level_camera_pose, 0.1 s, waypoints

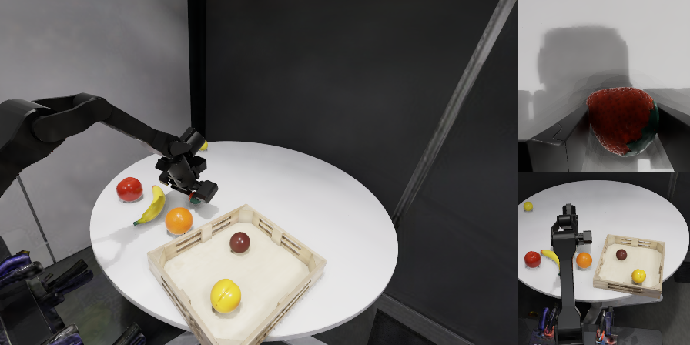R -158 448 634, 20 88 42, 89 2 -45, 39. Camera 475, 5 47 88, 99 -11 0
R461612409520588542589502455039

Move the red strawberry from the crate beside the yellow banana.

R461612408520588542589502454033
